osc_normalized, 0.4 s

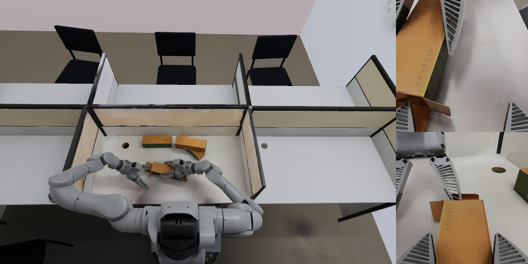R 405 144 58, 19 82 -54, 97 -23 -1, 79. L 353 239 30, -4 -60 -80, -100 7 0, 120. Camera -151 -42 1434, 52 -2 -85, 0 -100 3

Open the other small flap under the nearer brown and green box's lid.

[0.000, 0.000, 0.000, 0.000, 0.000, 0.000, 0.33, 0.027, -0.117, -0.011, 0.000, 0.000, 0.000, -1.00]
